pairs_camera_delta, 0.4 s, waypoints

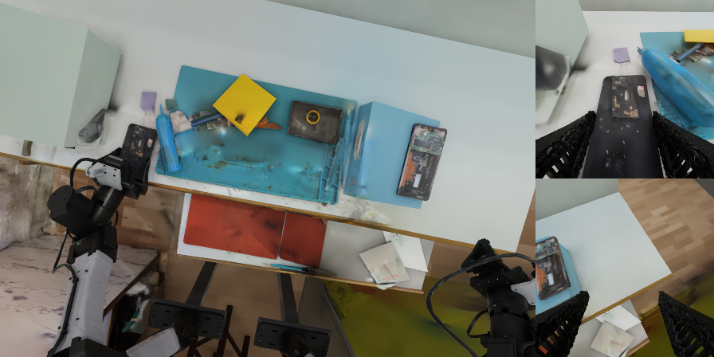R 466 160 643, 39 -60 70, 79 61 9, 93. L -332 -51 786, 28 -83 47, 94 33 1, 75. Camera 806, 1 12 -99

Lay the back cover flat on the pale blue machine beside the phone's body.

R: position x=+0 y=+0 z=+0 grip=+1 | L: position x=-4 y=+3 z=-46 rotation rx=+2.5 ry=-1.0 rz=+0.0 grip=-4
